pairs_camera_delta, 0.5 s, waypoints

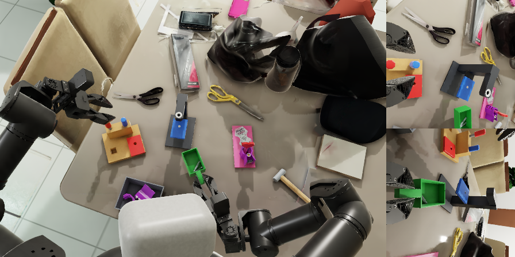R 25 170 1131, -33 -59 73, 93 -33 16, 16. L -274 -55 1103, 57 16 81, 32 86 -39, 39. Camera 1164, 1 -42 -91

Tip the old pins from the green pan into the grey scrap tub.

R: position x=+1 y=+6 z=-5 rotation rx=+0.0 ry=-0.4 rz=+0.0 grip=-16 | L: position x=+0 y=+0 z=+0 rotation rx=+0.1 ry=+0.0 rz=+0.0 grip=+1
